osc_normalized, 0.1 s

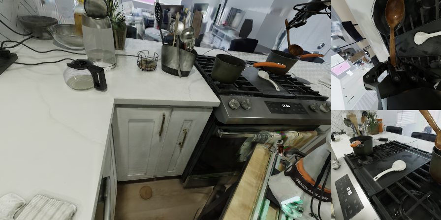R 355 -664 335, 47 -41 -78, -26 78 -57, 23. Camera 267 555 380, 44 -64 -63, -74 -65 16

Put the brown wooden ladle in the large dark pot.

[-0.014, -0.063, 0.003, 0.008, -0.023, -0.010, 0.99]
